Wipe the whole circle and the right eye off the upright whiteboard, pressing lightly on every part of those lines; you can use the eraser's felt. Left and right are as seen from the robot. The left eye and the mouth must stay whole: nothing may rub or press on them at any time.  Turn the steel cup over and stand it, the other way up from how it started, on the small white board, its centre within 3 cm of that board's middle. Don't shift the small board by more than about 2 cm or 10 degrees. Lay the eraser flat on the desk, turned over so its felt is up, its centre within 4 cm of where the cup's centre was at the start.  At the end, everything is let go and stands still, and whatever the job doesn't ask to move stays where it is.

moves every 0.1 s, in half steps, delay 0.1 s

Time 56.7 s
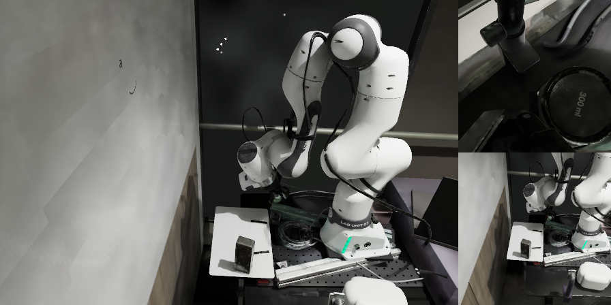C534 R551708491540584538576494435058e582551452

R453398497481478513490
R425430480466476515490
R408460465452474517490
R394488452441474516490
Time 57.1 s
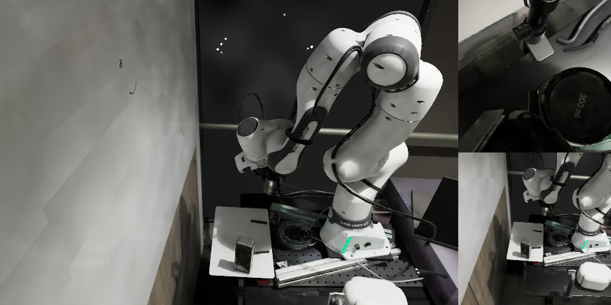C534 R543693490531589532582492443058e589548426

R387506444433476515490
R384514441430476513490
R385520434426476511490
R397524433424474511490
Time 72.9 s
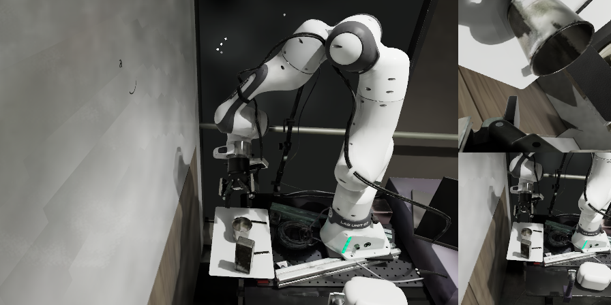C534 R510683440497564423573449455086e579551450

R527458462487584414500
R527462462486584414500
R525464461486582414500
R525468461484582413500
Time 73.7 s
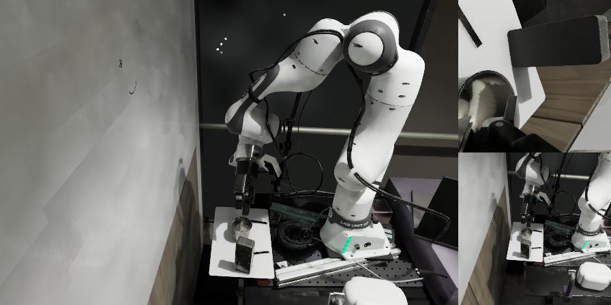C534 R512679429486556418465420452086e586548444

R527492466477576409500
R529496467477576409500
R526500468475574408500
R526504468475574408500
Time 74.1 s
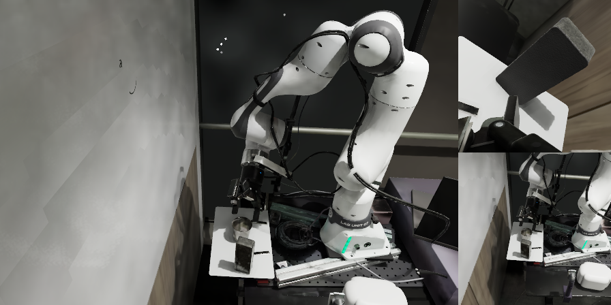C534 R514679423480551416420442484086e588548442

R525508470475572408500
R520510472478566416500
R514510471479558424500
R510506483487540447500
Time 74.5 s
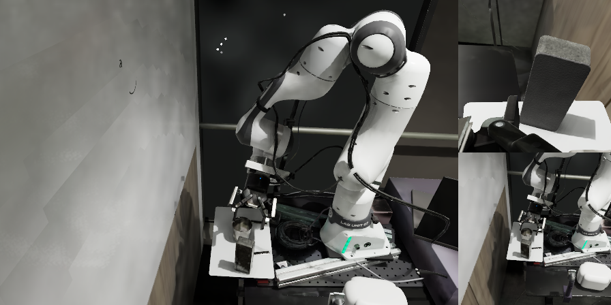C534 R515681418473548416404482520086e588548441

R511500492495524469500
R512498499501512483500
R510496502503508488500
R510496502504506491500
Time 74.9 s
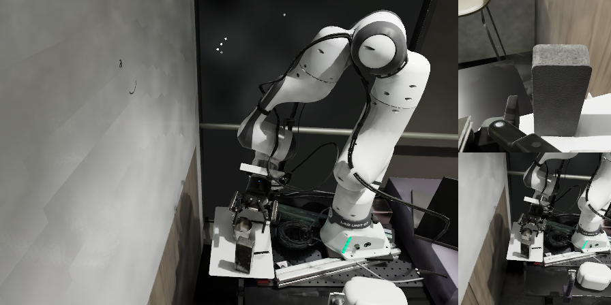C534 R515682416471547417405497531086e588548440

R511496501504506491500
R511494501505504494500
R507492499
R504492500
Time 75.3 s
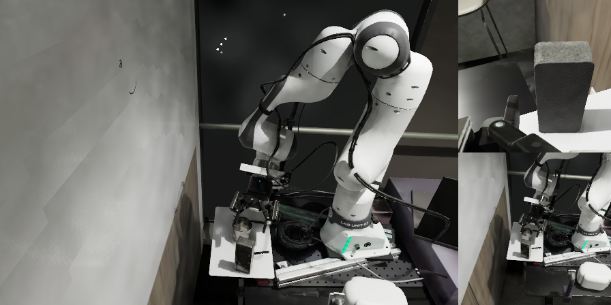C534 R516682416471549418406500533086e589548439

R502496501
hold
hold
hold
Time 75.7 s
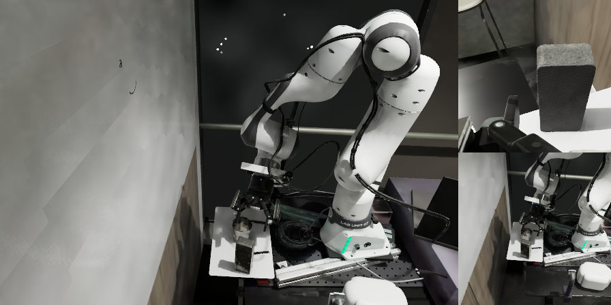C534 R517681416471551419406500534086e593547436

hold
hold
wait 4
R496500500
R495500502
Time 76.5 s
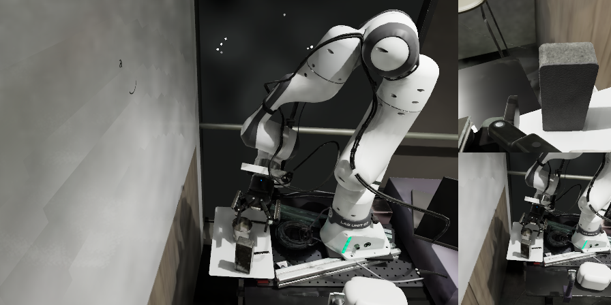C534 R517682416471551419406501534086e592547436

R495498502
R496498503
hold
hold
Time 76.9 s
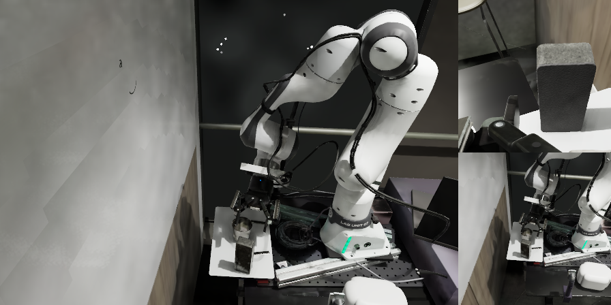C534 R516681416471550419406501534086e592547437

hold
hold
R493514477499498502500
R486528451499496502500
R482536436
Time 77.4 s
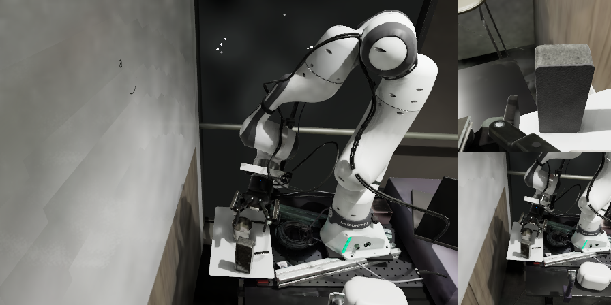C534 R516682415470550419406499534086e591548437

R482540432499494497500
R484534444499494497500
R486528460
R489518477
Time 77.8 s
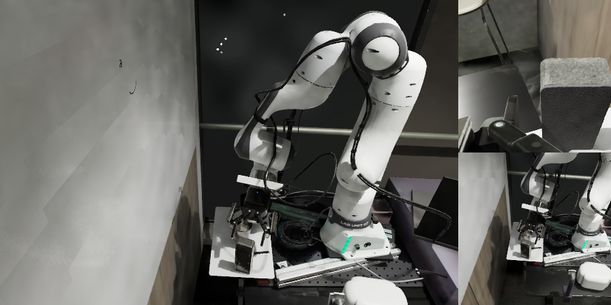C534 R514687406472550418405500532086e585548439

R493510488
R496506494
R498502495
R498502495
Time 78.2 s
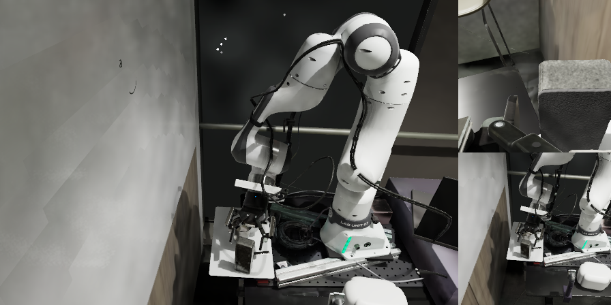C534 R513688405473549417405501531086e581549441

R500500496
R500500496
hold
hold
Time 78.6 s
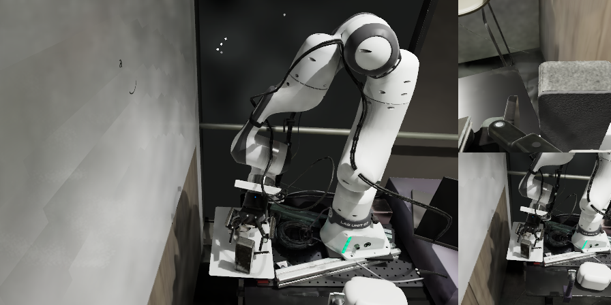C534 R513688404473549417405500531086e581549441

hold
hold
hold
R499498502500500500460
R499498502500500500460
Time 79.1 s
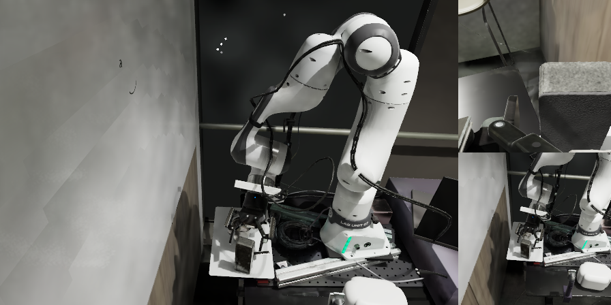C534 R513688404473550417405500531084e581549441

R500500500500500500460
R502500501500500500460
R502500501500500500467
R502500501500500500477
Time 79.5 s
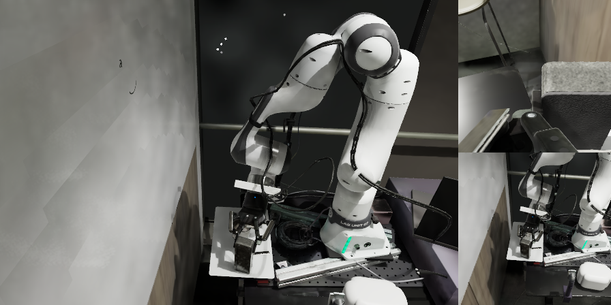C534 R512688404473550417405500531052e581549441

R502500501500500500479
R502500501500500500479
R502500501500500500479
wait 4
R499470502502502496490
R498442504503504495490
R490402513509516480490
R487370518517524468490
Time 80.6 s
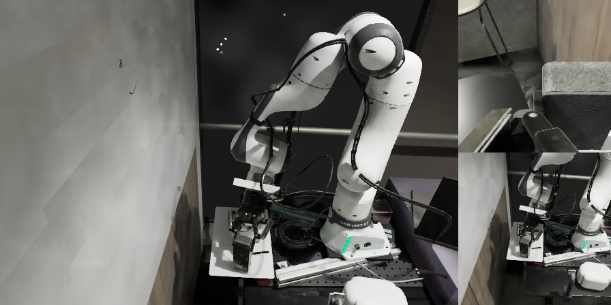C534 R511686405472550418406501533051e585549438

R490362531525530457490
R493366539529536452490
R499398557531540448490
R498430574529542447490
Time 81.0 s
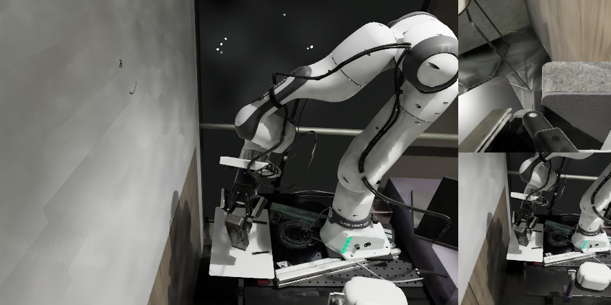C534 R506668410472564429413515547051e607549423

R495462590526544446490
R488482600525544443490
R483492605521544441490
R480494603520542443490e424482520
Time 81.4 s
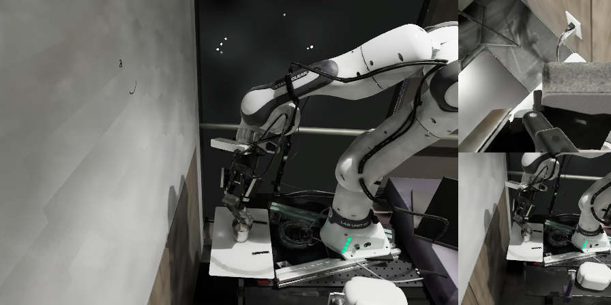C534 R505662424476582447431524568051e616553413

R481496568511530459490e436482527
R486498535502516472490
R491502509497508483490
R497504501497502488490
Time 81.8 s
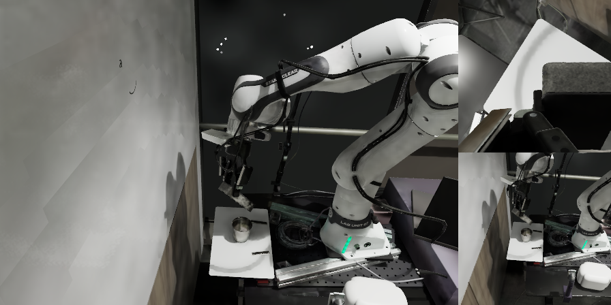C534 R503661435483589457446528580051e611552413

R498502499496502489490
R498500499497500492490
R498498499496500494490
hold
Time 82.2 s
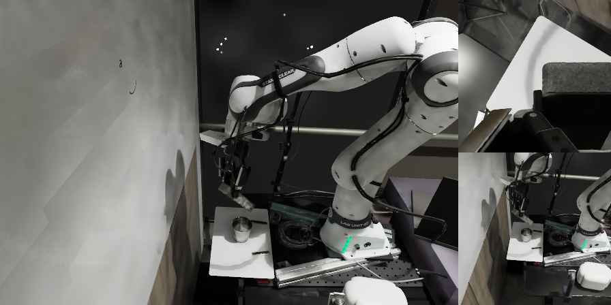C534 R503662435486589457449531580051e609551415

hold
hold
hold
hold
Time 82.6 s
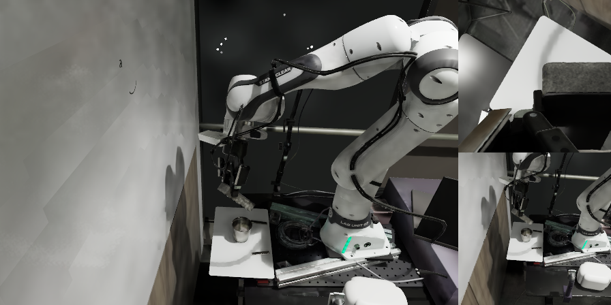C534 R502661435488589455449533580051e607550416

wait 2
R502498501e504500500
R502500505499504497490e502498510
R504502511497508492490e498492528
R507504519494512488490e492488549
R508512526491514482490e484484572
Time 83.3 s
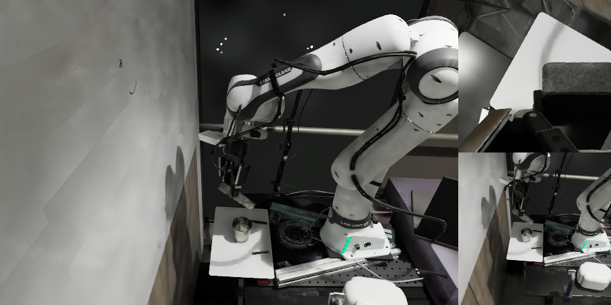C534 R503662436489589456452534581051e607550417

R509526533489518477490e470482592
R511542543490522471490e453482604
R515560553493526463490e438486612
R520580565498530457490e421490611
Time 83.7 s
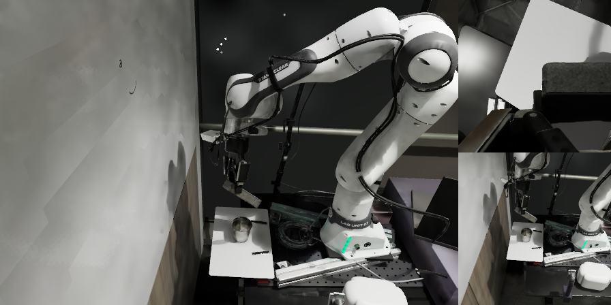C534 R507664442496589454464541584051e605548427

R526596576503532453490e408498605
R534610587511532450490e396506593
R544618598516532448490e388512578
R553618607525530448490e385518561
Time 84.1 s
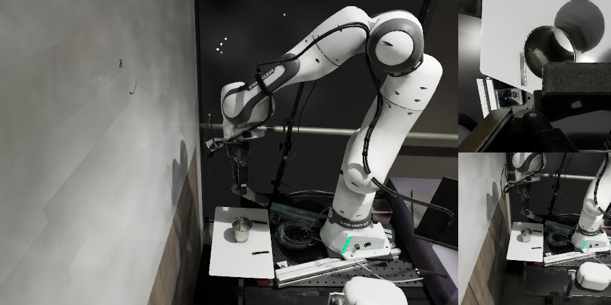C534 R513675452508589455486546588051e597547440

R561612613532528447490e386524545
R566600618537526449490e391526530
R565584619539524454490e397528516
R563566620541520460490e407528500
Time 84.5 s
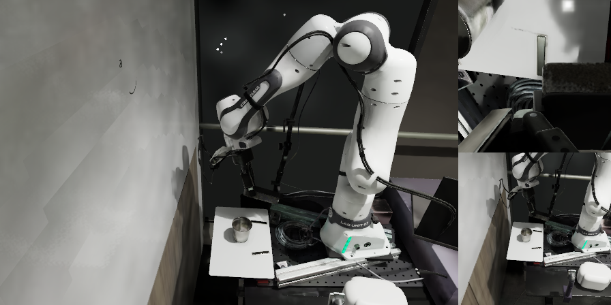C534 R526692471530589466514532594051e581550448

R558550616543516465490e417526489
R546534604541512471490e428524484
R532524582533508478490e444520482
R518516555522504486490e460514486
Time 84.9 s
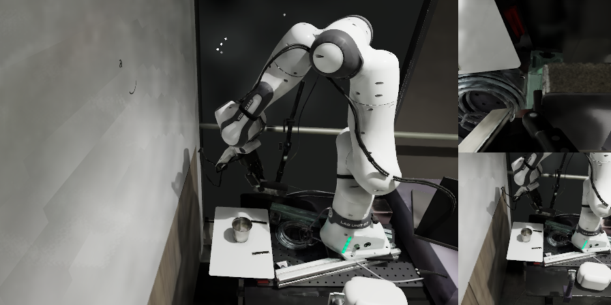C534 R536698488545587480527509596051e570553449

R505510531513502495490e475508488
R499508515507500499490
R496506505
R495506502
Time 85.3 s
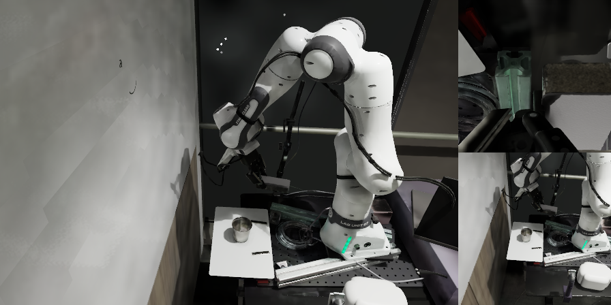C534 R538699493549586484530500596051e566555448

R494504499
R494504499
R496504498
R497506496
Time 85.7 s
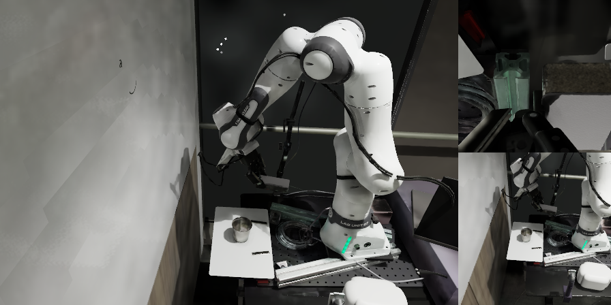C534 R537699494549586486529499596051e566555447

R500506496
R503504495
R503504495
R503502495
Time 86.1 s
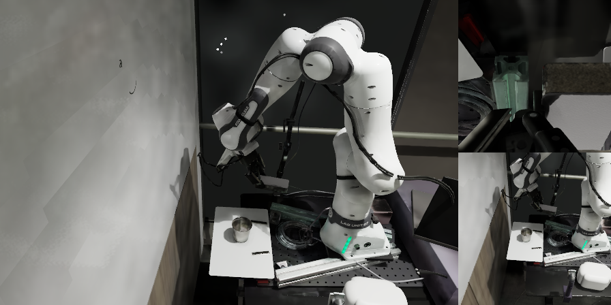C534 R537700494549586487529499596051e565555447

R500502496
hold
hold
hold
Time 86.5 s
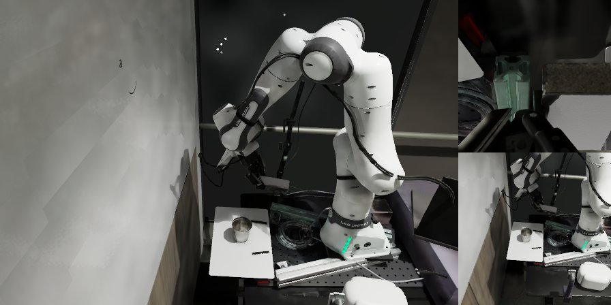C534 R537700494549586486529499596051e565555447

hold
hold
R509526500
R518556500
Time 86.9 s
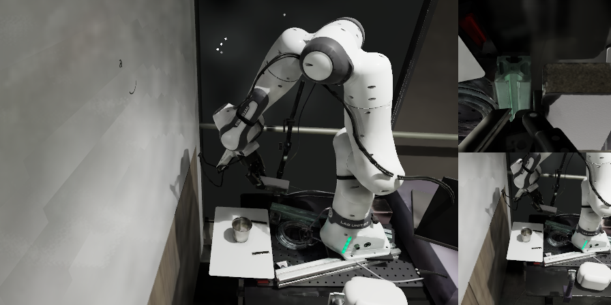C534 R537700493548587486529500596051e565555447

R520578500
R521592503
R513596506e394564476
R507598508e389572476
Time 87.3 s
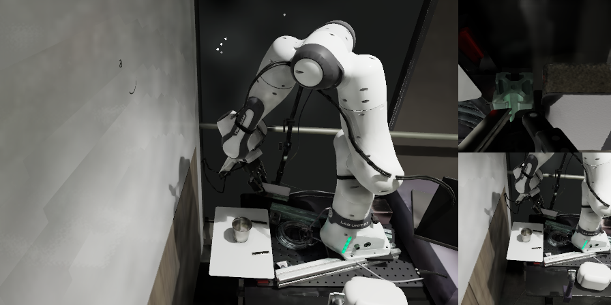C534 R539710492546587485530501595051e558559446

R505580509503496495490
R499564511503496495490
R494538508503496495490
R490520506e469526492
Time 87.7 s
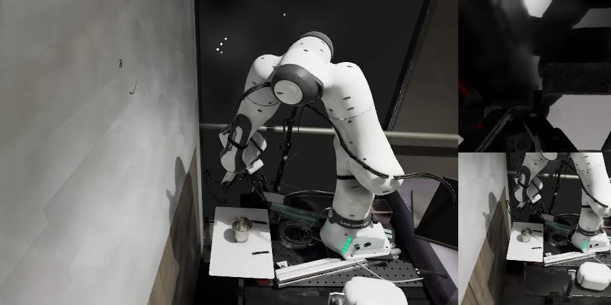C534 R541721493547587486529500596051e547566443

R489510504
R489504504
R494502504
R494502504
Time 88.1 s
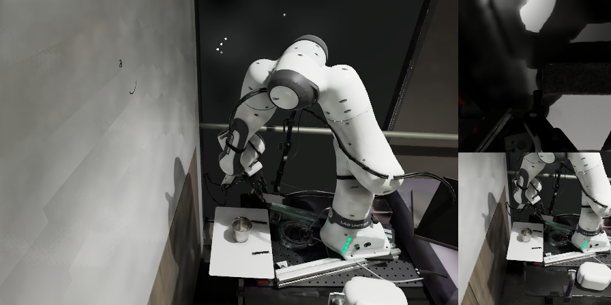C534 R540722493547587486529500596051e545568443

R496502503
hold
hold
hold
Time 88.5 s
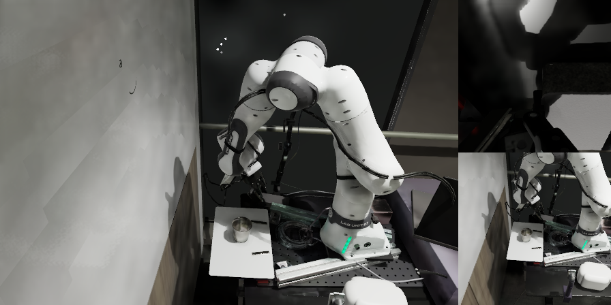C534 R540722494548587486528499596051e544568443

R501500498498500499515
R501498498498500499515
R501494498500500500515
R501490498500502500508
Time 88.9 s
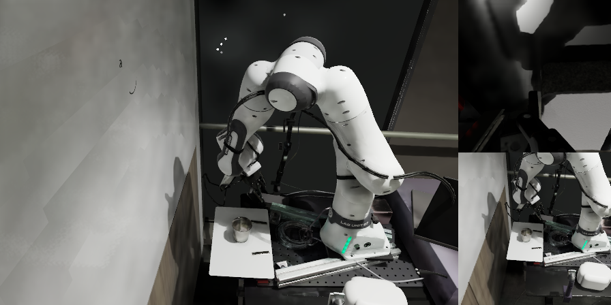C534 R540723494548587486528499596062e544569442

R499466497e517484479
R496444498e532472475
R491420496499500502508
R485404489496500503508
